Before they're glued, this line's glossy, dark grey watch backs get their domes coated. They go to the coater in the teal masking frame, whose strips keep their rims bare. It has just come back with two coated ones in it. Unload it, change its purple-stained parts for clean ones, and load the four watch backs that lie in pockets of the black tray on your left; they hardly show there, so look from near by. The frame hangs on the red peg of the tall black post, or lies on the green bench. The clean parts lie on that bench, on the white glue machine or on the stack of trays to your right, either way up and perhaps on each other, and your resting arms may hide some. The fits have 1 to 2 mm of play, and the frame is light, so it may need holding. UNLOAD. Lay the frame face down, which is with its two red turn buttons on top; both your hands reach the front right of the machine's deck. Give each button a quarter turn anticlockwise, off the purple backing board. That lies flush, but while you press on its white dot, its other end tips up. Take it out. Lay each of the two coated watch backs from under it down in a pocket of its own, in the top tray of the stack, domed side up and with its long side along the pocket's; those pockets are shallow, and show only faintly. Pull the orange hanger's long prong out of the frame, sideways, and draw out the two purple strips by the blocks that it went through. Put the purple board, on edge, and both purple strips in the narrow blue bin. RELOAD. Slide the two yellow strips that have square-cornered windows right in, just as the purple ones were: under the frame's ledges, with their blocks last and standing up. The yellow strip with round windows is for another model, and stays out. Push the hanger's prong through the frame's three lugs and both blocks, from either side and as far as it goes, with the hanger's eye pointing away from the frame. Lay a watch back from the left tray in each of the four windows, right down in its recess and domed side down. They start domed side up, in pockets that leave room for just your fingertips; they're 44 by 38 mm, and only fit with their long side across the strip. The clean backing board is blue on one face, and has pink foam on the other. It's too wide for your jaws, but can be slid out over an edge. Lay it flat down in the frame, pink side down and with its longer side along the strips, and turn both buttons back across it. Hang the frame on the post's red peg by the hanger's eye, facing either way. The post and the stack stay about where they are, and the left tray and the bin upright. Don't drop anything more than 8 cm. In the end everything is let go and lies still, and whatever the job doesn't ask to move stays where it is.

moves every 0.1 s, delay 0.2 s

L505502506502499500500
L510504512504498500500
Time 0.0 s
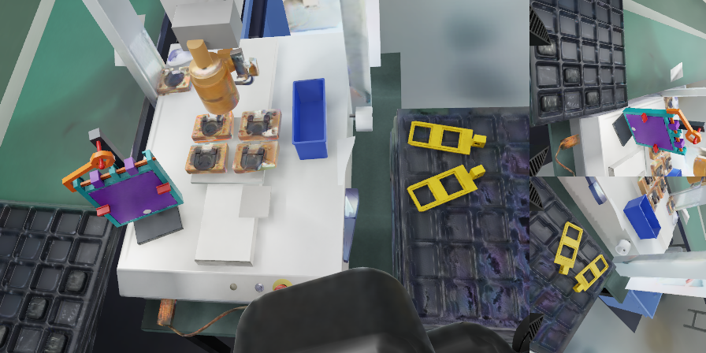C559 R581683340451557566581500559094e598687233 L343682279517559579597503476095e396689195

L522508525507496500493e521516500
L532510536511494500493e531524505
L540514541512495499488
L542513545513494499490
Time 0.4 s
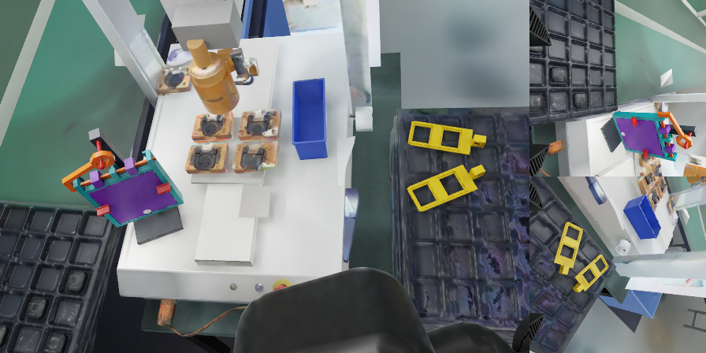C559 R581683340451557566581500559094e598687233 L349685286512553584598505483092e402694196

L543512547514494500488
L544512547514494500491
L544513547514494499488
L544513547514494499492e543496484
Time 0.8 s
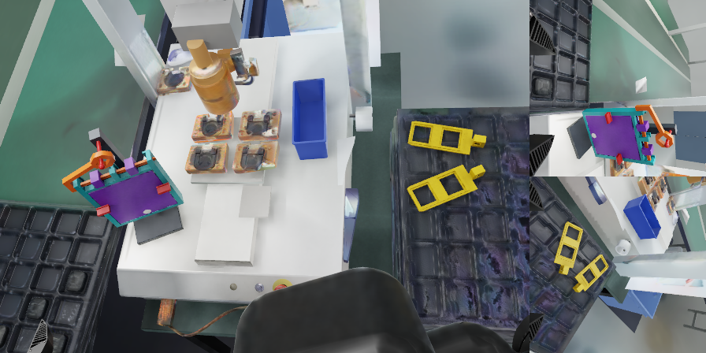C559 R581683340451557566581500559094e598687233 L364691304502536593600507495079e422706202

L544514546514494499489e521485464
L547522542512494498492
L548523544512495497488
L547521545512495498491e505501503
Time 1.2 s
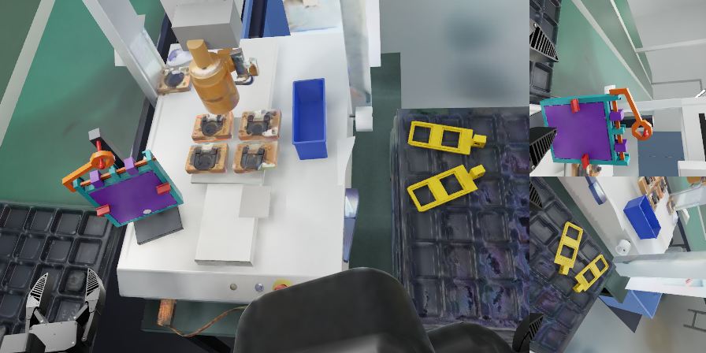C559 R581683340451557566581500559094e598687233 L380695323490514598599508509067e439707200

L546520545512494498488e500506513
L547520546513495498492
L544517545513495499487
L539516542511495499491e494513537
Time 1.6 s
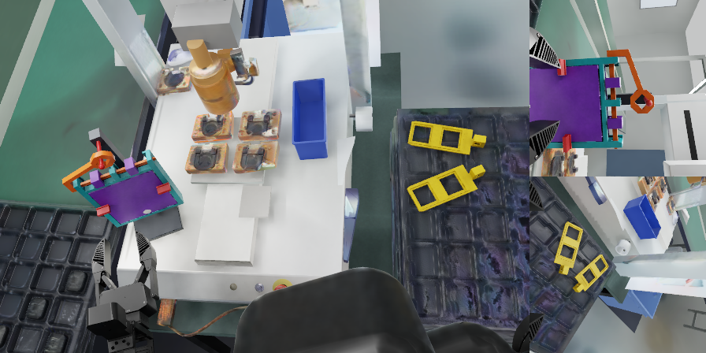C559 R581683340451557566581500559094e598687233 L397703341479496598598504521054e442707202

L529511530508497499494e488509528
L520507521505499500500
L509503510
L503500504e495501503
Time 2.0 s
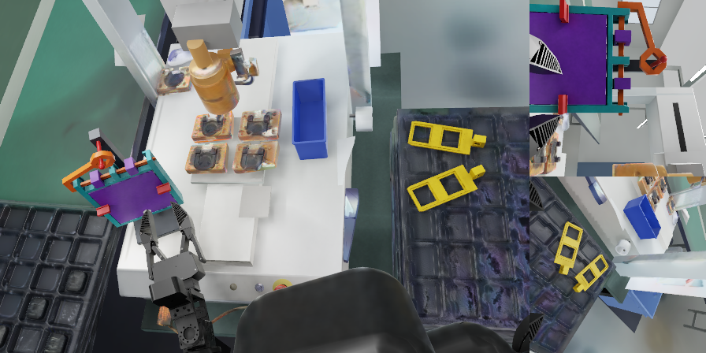C559 R581683340451557566581500559094e598687233 L410708355472482594596499528044e441712214

Le495500500
hold
hold
hold
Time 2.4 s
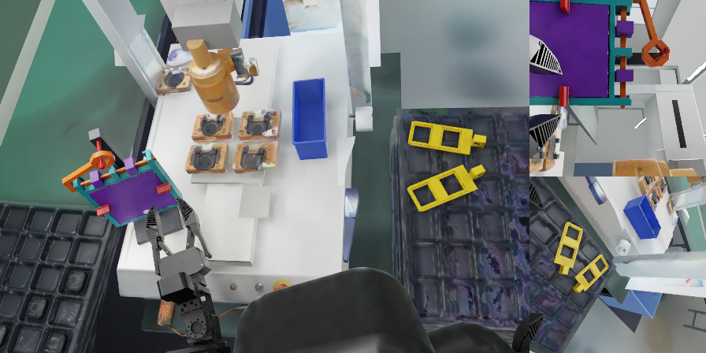C559 R581683340451557566581500559094e598687233 L411708357472481594596499528043e440712216

L499498505
L499498510
L497496515e480502511
L496496517e473502513
L498496513
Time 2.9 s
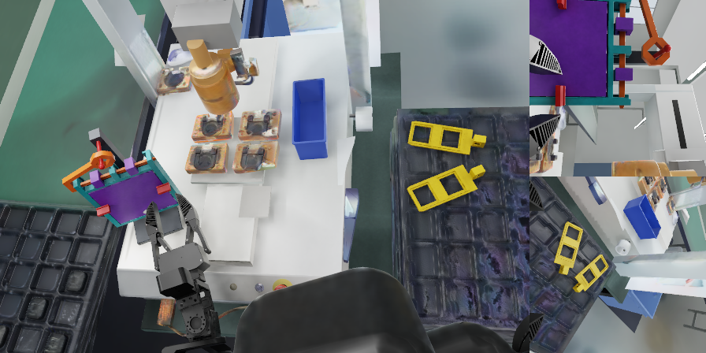C559 R581683340451557566581500559094e598687233 L411708360472481594596499529043e439713218

L500498508
L499500503499500499460e486499502
L499500501500500499460e487499500
L502498501500500500469
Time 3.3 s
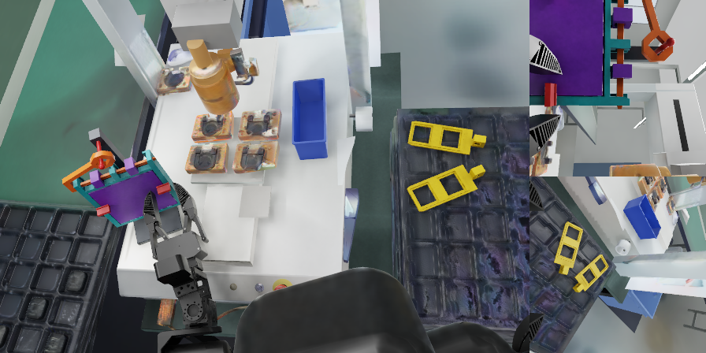C559 R581683340451557566581500559094e598687233 L410707364472481594596499528038e433713222

L501498500500500500477
L500498500501500500477
L500498500501500500477
hold
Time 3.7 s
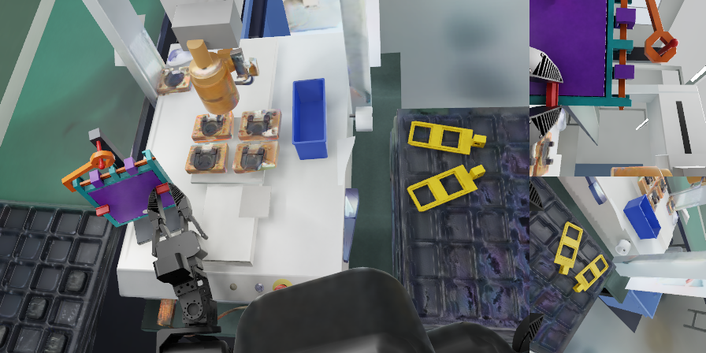C559 R581683340451557566581500559094e598687233 L410707364472482594596498529025e430713222

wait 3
L500496500
L500494500
L500494500e480497499
L499494499e473496499
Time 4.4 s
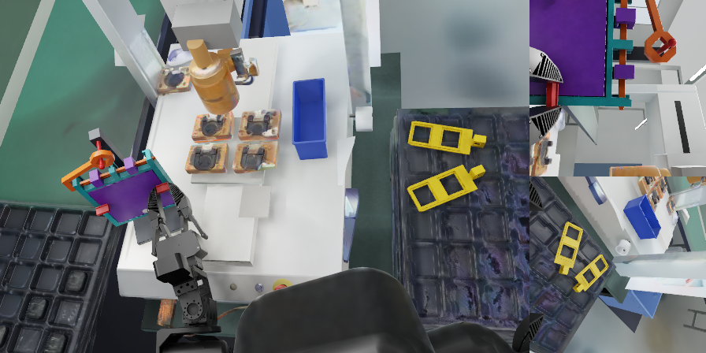C559 R581683340451557566581500559094e598687233 L410706364472481594596498528025e429713222

L502495501
L503498501
L500500500
hold
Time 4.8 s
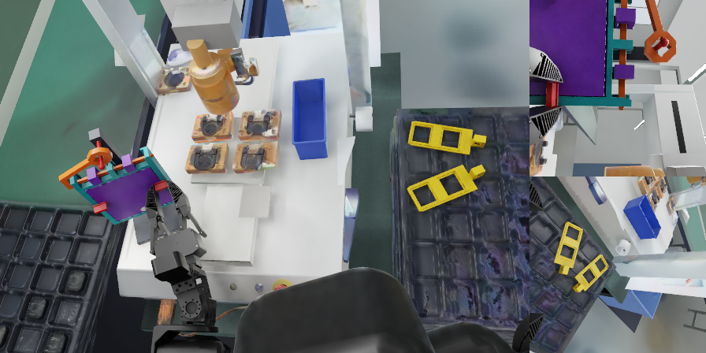C559 R581683340451557566581500559094e598687233 L410705364472481594596498528025e423712222

hold
L499502495
L500503491
L502503486e488495487
L504501482e485494485
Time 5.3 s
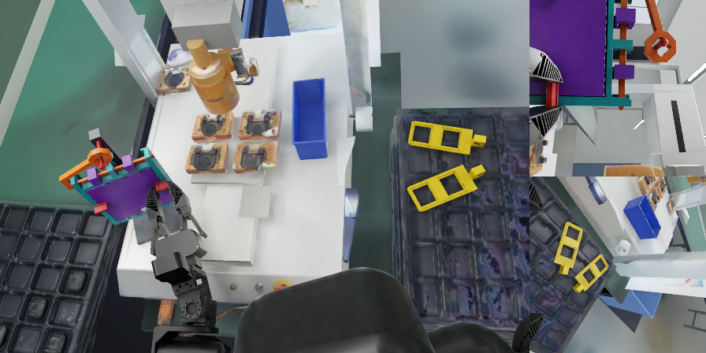C559 R581683340451557566581500559094e598687233 L410705363472481594596498528025e423712221

L508500480
L508501479
L513499470497503502490
L519497461495505504490
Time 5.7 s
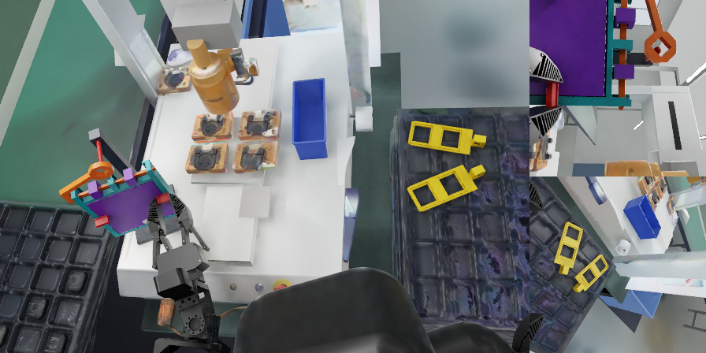C559 R581683340451557566581500559094e598687233 L412705356471481594596498529025e419709214

L527492466490512509490
L532488475485518512490
L533481478485519513490
L533480480485520513490
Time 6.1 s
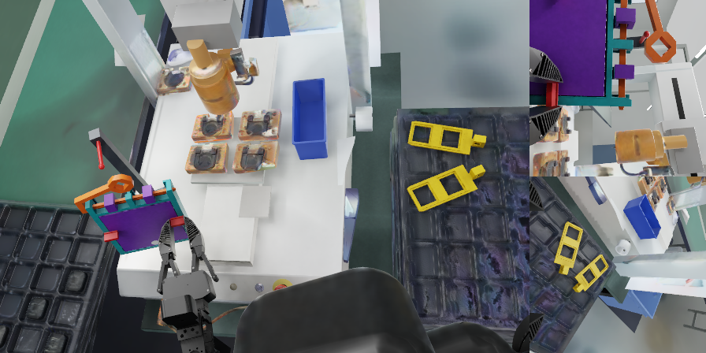C559 R581683340451557566581500559094e598687233 L421704344486491599598510515025e411701201

L533481481485520513490
L532480482486520514490e466474504
L533484484486520514490e469481516
L530486486486519514490
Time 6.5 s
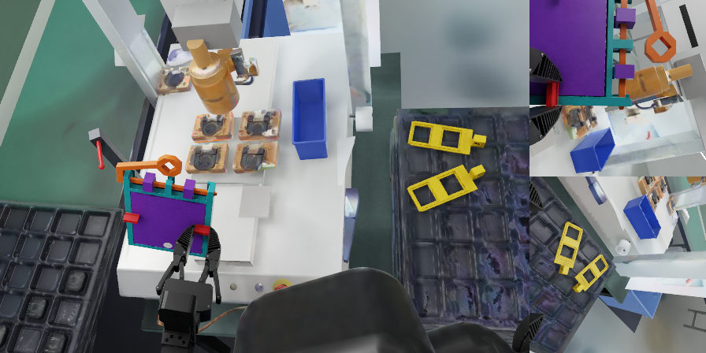C559 R581683340451557566581500559094e598687233 L435698336515515598594528481025e393688197

L529489490487520514490
L528489493488520515490
L527495496487519515490
L528496500488520514490
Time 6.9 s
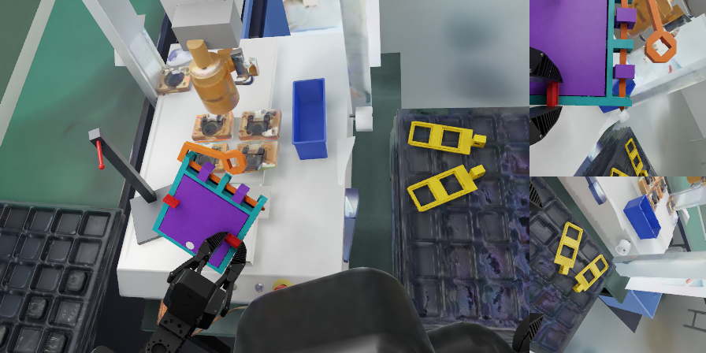C559 R581683340451557566581500559094e598687233 L449697329537544582577535447025e381683212

L527500503488520514490
L525505504487519514490
L527512505487520514490e500459578
L526517507486520514490e502450569
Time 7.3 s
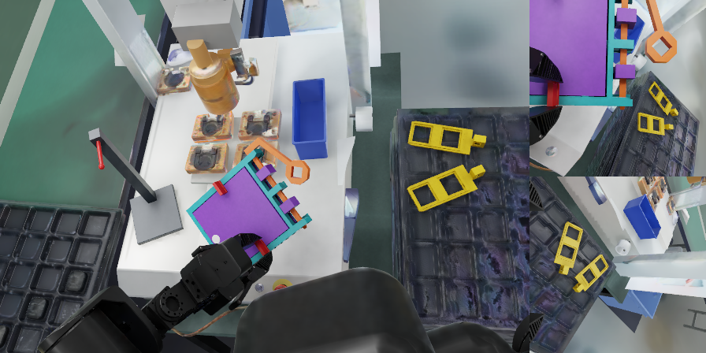C559 R581683340451557566581500559094e598687233 L461699326547568556549533419025e377680246

L522521508485519515490
L522522508486519515490
L521523507486518514490
L520523507486518514490
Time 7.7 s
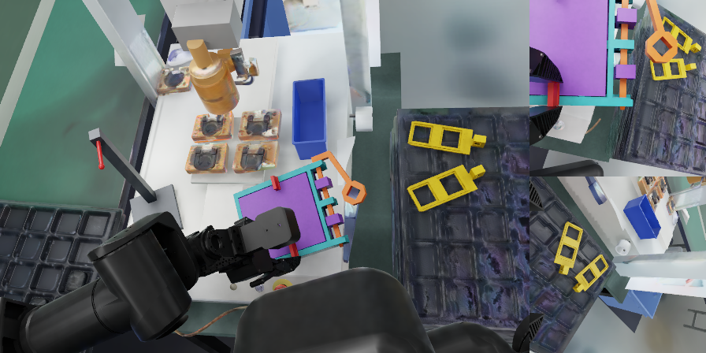C559 R581683340451557566581500559094e598687233 L472707326544586525517519403025e381663275

L514517507490513511490
L508512507493508508490
L503506505497503504490
L500502503
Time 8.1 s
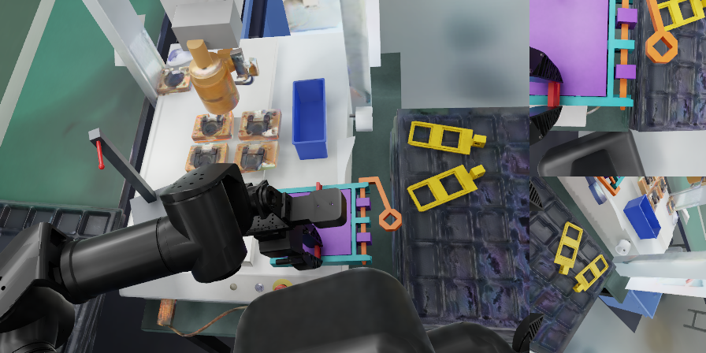C559 R581683340451557566581500559094e598687233 L480715327532595499492502400025e392650291

L499500502
hold
hold
hold
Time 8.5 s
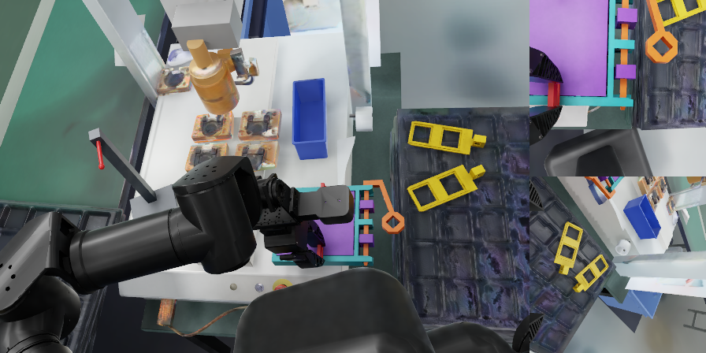C559 R581683340451557566581500559094e598687233 L481716328529595497490500401025e394648294

hold
L498505502500500501490
L497511502500500502490
L496517501499500504490
L495521501499500504490
L494520500500500504490
L495517499
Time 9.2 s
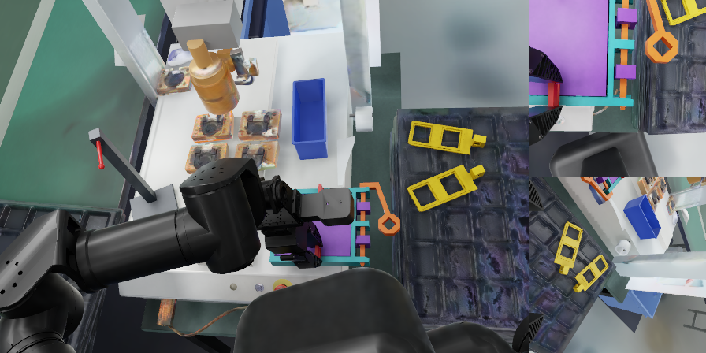C559 R581683340451557566581500559094e598687233 L479721329526597497490500400025e395649294

L498509498
L500504498
hold
hold
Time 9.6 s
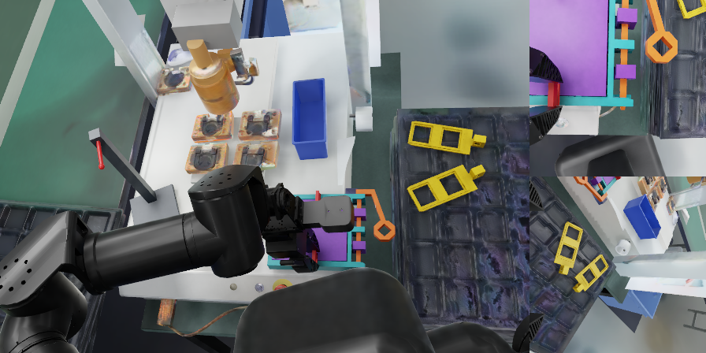C559 R581683340451557566581500559094e598687233 L478726329523597497490500400025e396650294

L500502499
L500504499
L500504500
L500504500
L500504500
L500504499
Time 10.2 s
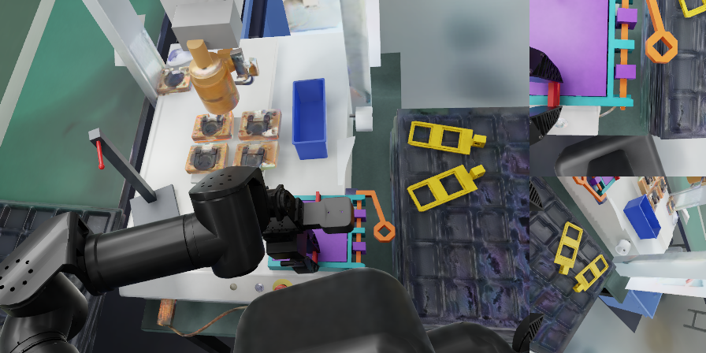C559 R581683340451557566581500559094e598687233 L478727329523597497490500400025e396651294

L500503499
L500500500
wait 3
L500500500500500500519
L500500500500500500519
L500500500500500500516
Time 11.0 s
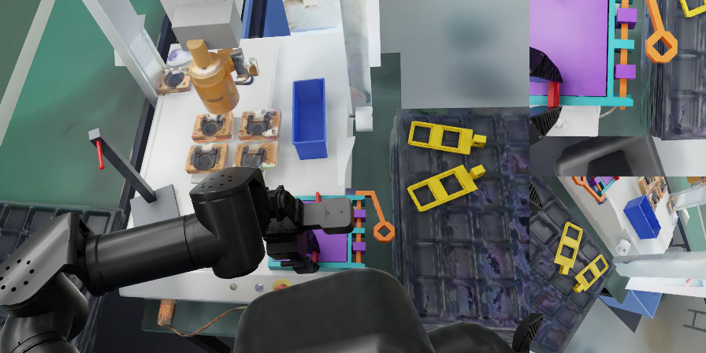C559 R581683340451557566581500559094e598687233 L478728329523597497490500400025e396651294

L500500500500500500506
hold
hold
hold
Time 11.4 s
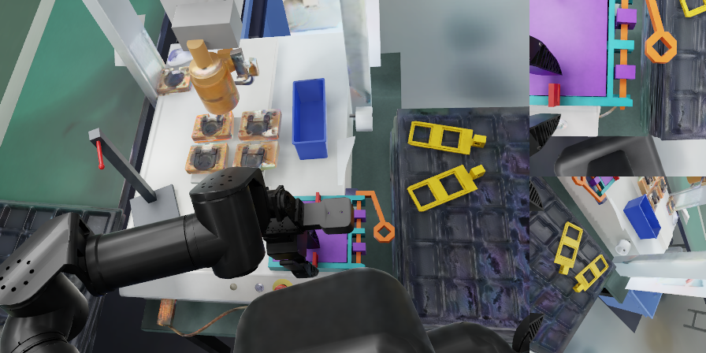C559 R581683340451557566581500559094e598687233 L478728329523597497490500400042e396651294

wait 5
R491503500501497498500 L498493500
R483505501501494495500 L496485500
R462512502502487490490 L489482508502491493500
R444516503503480485490 L484484515503482487500
R430521501503475483482 L480495517503477483485
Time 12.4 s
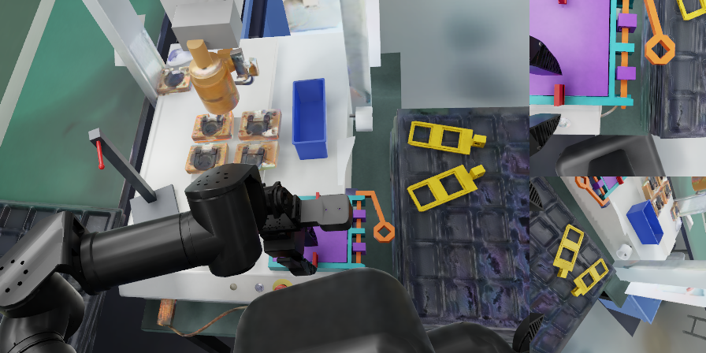C559 R576685340450559564577495564094e599686233 L476724331525597499492501400042e394651292

R424523501504473481486 L483502517504476481485
R421524499504472480482 L481506517503474480477
R421524498504471480488 L483506517504475480484
R423524497504470479482 L482506517504476481476
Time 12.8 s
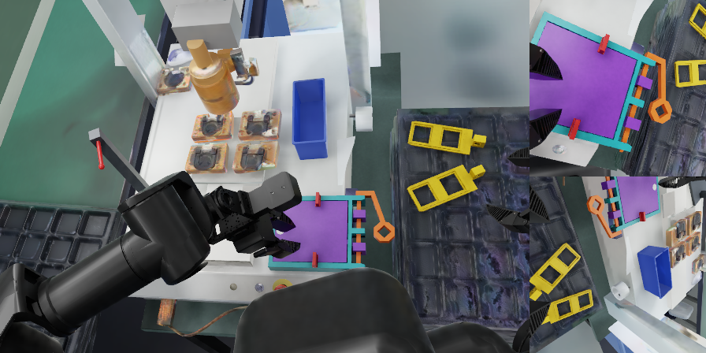C559 R548693343448569550546473584076e608677243 L469721340545587518527506404028e382662277

R425524497504469478487 L483506515503477482482
R434523496505468476481e473463623 L487505510501484488491
R438526499508466471486e444488619 L491505504500490492500
R432531494510458464481e425485624 L496502502500495496500e502511489
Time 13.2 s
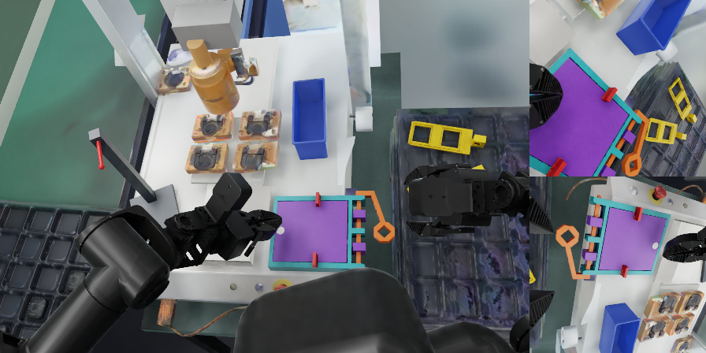C559 R518701341450579535503462592057e617661280 L462722348556572540558501418000e377675260

R425535491513449457486e406471632 L498504499e503508495
R428538486516441449482e393454633 L502501499
R434541484520435442488e382438628
R447544483525430436493e374425616 L501501498
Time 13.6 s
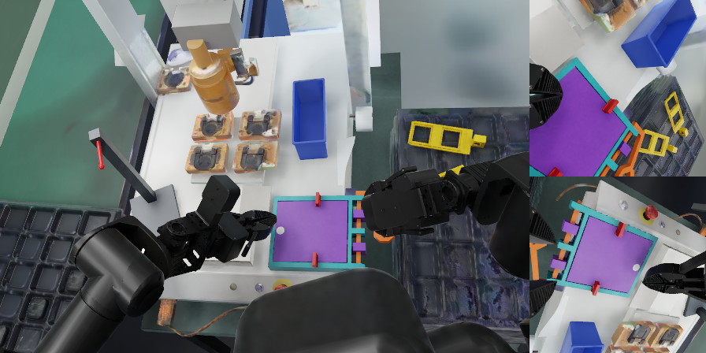C559 R502705340450583524480461590036e606664300 L460723349557569544563498422000e378678256

R461546485529428433500e369417600
R476545492531431434500e372417578
R489540500530438440500e380425553
R501527510523459458500e415445526
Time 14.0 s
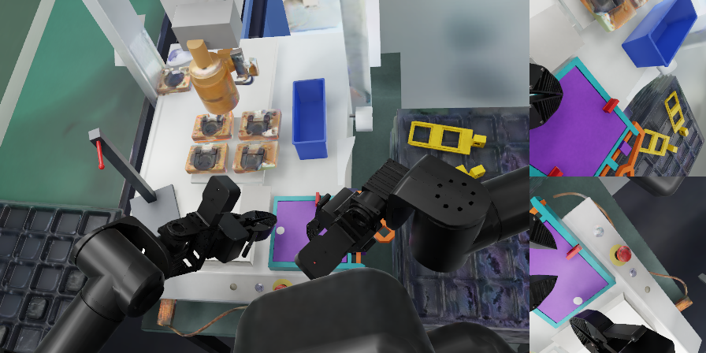C559 R481712329469594511426469559027e582656324 L460723349557569544563498422000e378678256

R499509511510485483500
R499503502502496495500
hold
hold
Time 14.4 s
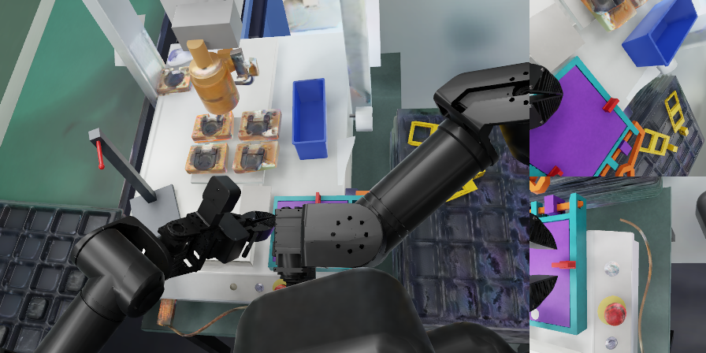C559 R478721330506596528401503511027e553639336 L460723348557569544563498422000e378678256

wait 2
R499505499500500501500 L500505500
R498511497499500502500 L500510500
R499515496 L499514499
R500515498 L499515499
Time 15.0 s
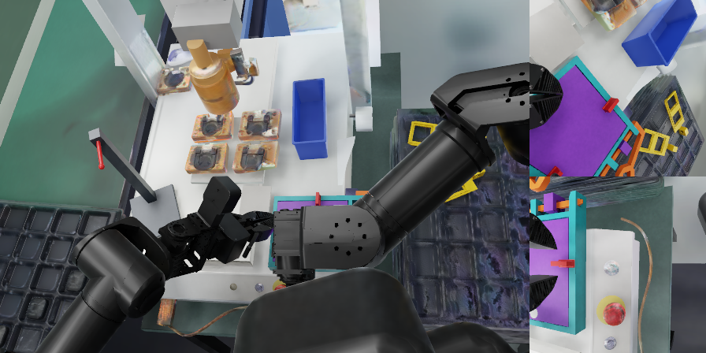C559 R478722329505596529401502510027e552639336 L460724349557569544563498422000e378679256

R500509499 L499512499
R499503499 L499508499
Re496495500 L499505500
Re497495500 L499505499
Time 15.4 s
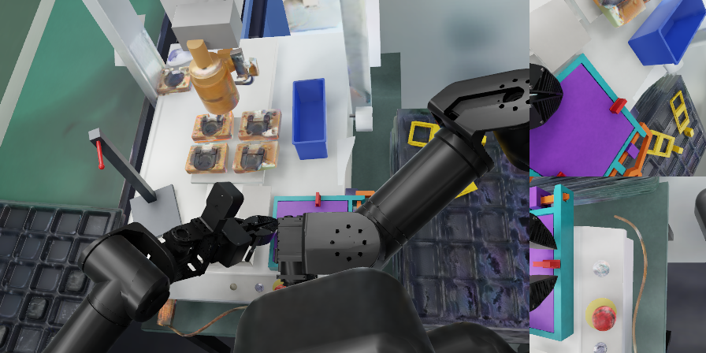C559 R478726329505596528401502510027e552642336 L461728348557569544563498422000e378680255

L499504499
L499504499
L499504499
L499504499
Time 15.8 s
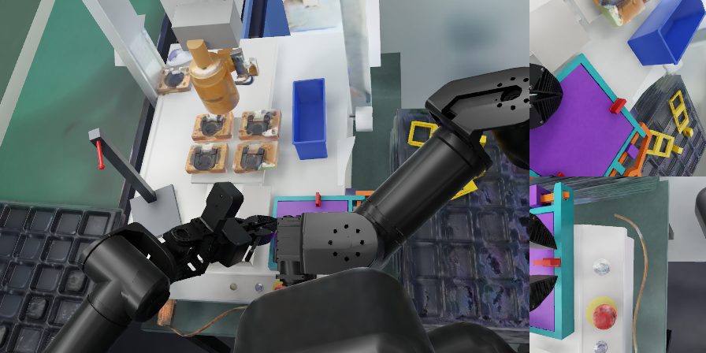C559 R478726329505596528401502511027e551641336 L461728349557569544563498422000e378680255

L499504499
L499504499
R500500500500500500473 L499504499
R500500500500500500473 L499504499
R500500500500500500482 L499504499
R500500500500500500495 L499504499
R500500500500500500495 L499504499
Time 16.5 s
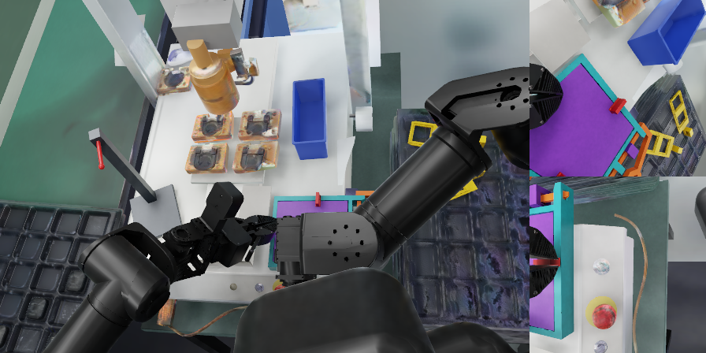C559 R478726329505596528401502510006e551640336 L461728349557569544563498422000e378680255

R500500500500500500495 L499504499
R500500500500495500495 L499504499
R500500500500491500495 L499504499
R499500500500480500495 L499504499
R499501500500471500495 L499504499
R499500500499464501495 L499504499
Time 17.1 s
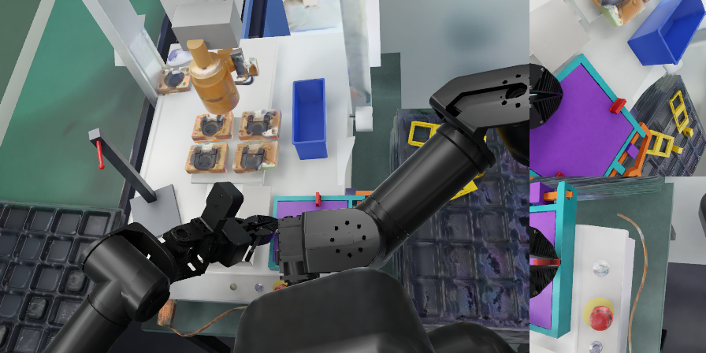C559 R478726329501596528400502499006e553638336 L461728349557569544563498422000e378680255

R499500500499460501495 L499504499
R499500500499459501495e511487497 L499504499
R499500500499459500495e505490498 L499504499
R499500499499460500495 L499504499
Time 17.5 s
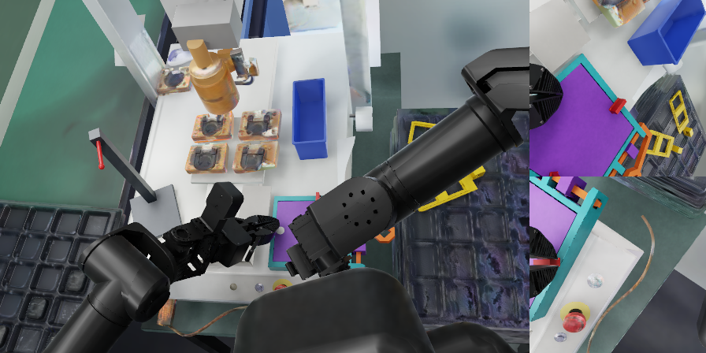C559 R477726329486596524416501446006e560630335 L461728349557569544563498422000e378680255

R499500499499460500495 L499504499
R499500499499464500495 L499504499
R499500499500468500495e496501501 L499504499
R499500499500478500495e499505501 L499504499
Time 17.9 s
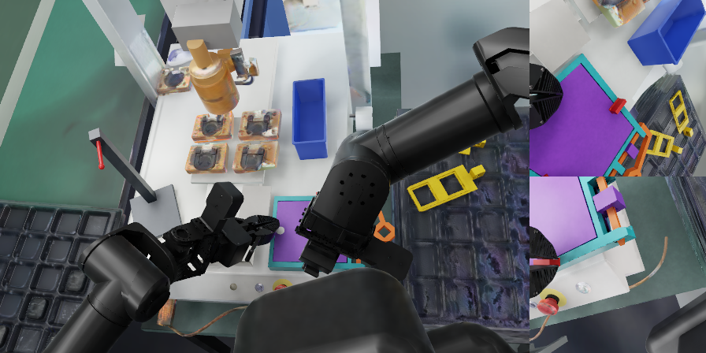C559 R476726328475596512456500410006e560626335 L461728349557569544563498422000e378680255

R499500499499488500495 L499504499
R499500499499494500521 L499504499
R499500500500499500521 L499504499
R500500500500500500517 L499504499
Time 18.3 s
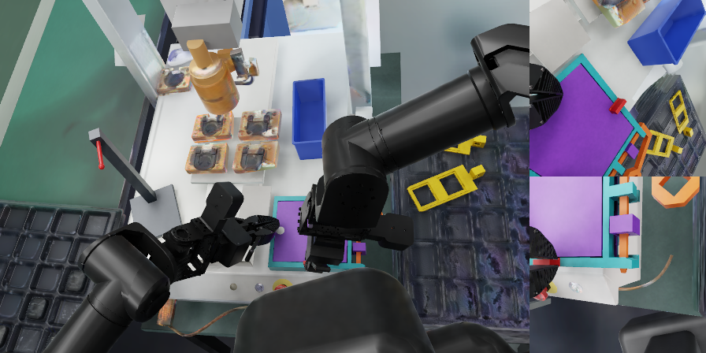C559 R476726328473596502490499400007e558626335 L461728349557569544563498422000e378680255

R500500501500500500507 L499504499
L499504499
L499504499
L499504499
